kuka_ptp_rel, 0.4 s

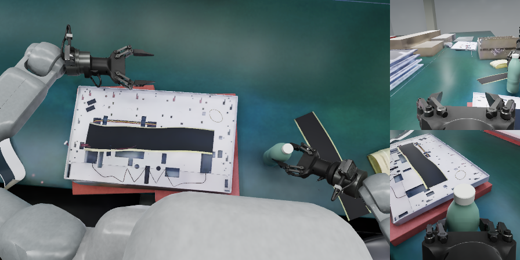R joints 38 -24 -107 117 37 1 -40, 280 -259 143, 36 68 -64, 88 -47 -1, 60. L joints 15 -25 33 -84 -55 -12 59, 477 160 265, 17 -95 -26, -99 -16 -5, 84. Camera 115 -2 1073, 22 2 -97, 9 -100 0

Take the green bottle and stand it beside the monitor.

R: PTP_REL {A1 0.13, A2 0.92, A3 -1.66, A4 -0.79, A5 -0.16, A6 1.15, A7 1.23}
R: GRIP(18.6)
L: PTP_REL {A1 0.04, A2 0.31, A3 -0.04, A4 0.06, A5 -0.18, A6 -0.18, A7 0.27}
L: GRIP(85.2)
